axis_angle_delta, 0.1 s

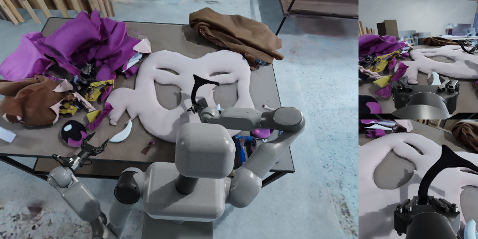R 561 -54 79, 68 21 -70, 45 -87 18, 24. L 289 457 119, 90 -36 -25, -37 -93 2, 89. Camera -178 27 1196, 49 1 -87, 5 -100 2

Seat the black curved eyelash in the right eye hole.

right position: 3.2 -1.4 0.3; rotation: 0.25 0.08 -0.96 9.4; gripper: 0.0
